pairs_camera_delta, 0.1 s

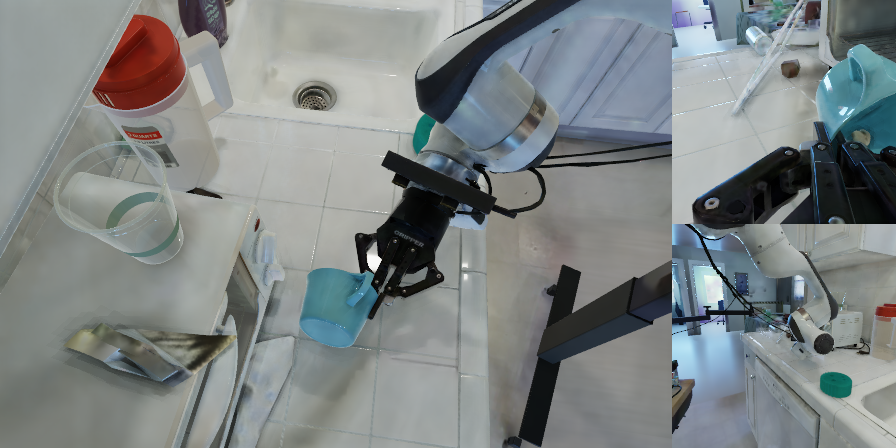R 45 109 547, -49 85 -22, -86 -43 28, 5. Camera 824, 0 -46 -89

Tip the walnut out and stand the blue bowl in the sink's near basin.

position x=-13 y=-5 z=+4 rotation rx=-5.4 ry=-1.9 rz=+3.2 grip=-5
